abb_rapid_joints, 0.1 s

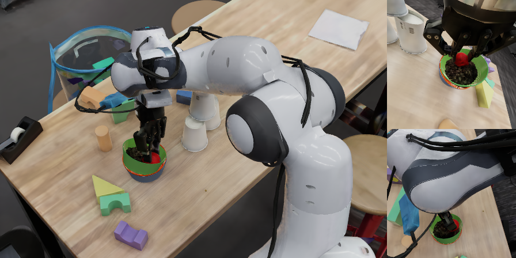R joints -24 17 26 -111 8 106 146, 512 59 75, -35 25 -90, -46 79 40, 40. Camera -187 394 1130, 52 -35 -78, -56 -83 0
MoveAbsJ [-24.1,17.0,25.9,-110.5,8.1,106.1,145.6], vmax, fine, tool0;
g_MoveTo 39.6;

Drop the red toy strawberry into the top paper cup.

MoveAbsJ [-24.1,17.4,25.9,-109.8,8.0,105.4,145.8], vmax, fine, tool0;
g_MoveTo 19.9;
